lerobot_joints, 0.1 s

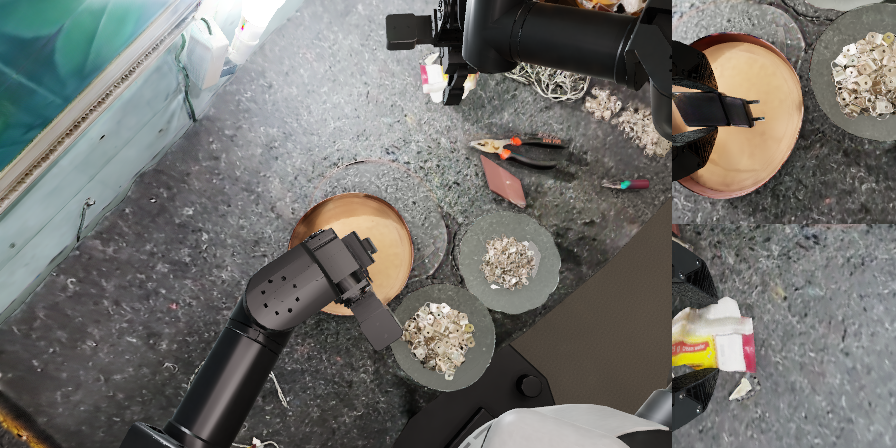R joints -85 -56 109 -70 -44 48 44, 467 -480 46, 0 1 -100, 71 -70 0, 62. L joints -72 12 -92 -83 -30 -27 -69, 365 -116 91, 0 -18 -98, 23 96 -17, 36. Camera 303 -12 1103, 12 -13 -98, -73 -69 0
{"right_j1.pos": -84.8, "right_j2.pos": -55.5, "right_j3.pos": 109.3, "right_j4.pos": -69.9, "right_j5.pos": -43.7, "right_j6.pos": 48.0, "right_j7.pos": 43.9, "right_grip.pos": 67, "left_j1.pos": -72.2, "left_j2.pos": 12.0, "left_j3.pos": -92.3, "left_j4.pos": -83.1, "left_j5.pos": -29.8, "left_j6.pos": -26.9, "left_j7.pos": -68.9, "left_grip.pos": 39}

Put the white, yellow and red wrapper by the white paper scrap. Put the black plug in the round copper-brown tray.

{"right_j1.pos": -80.5, "right_j2.pos": -52.7, "right_j3.pos": 108.8, "right_j4.pos": -64.6, "right_j5.pos": -44.6, "right_j6.pos": 44.7, "right_j7.pos": 42.6, "right_grip.pos": 56, "left_j1.pos": -72.6, "left_j2.pos": 4.7, "left_j3.pos": -93.5, "left_j4.pos": -72.4, "left_j5.pos": -33.0, "left_j6.pos": -35.8, "left_j7.pos": -64.1, "left_grip.pos": 0}
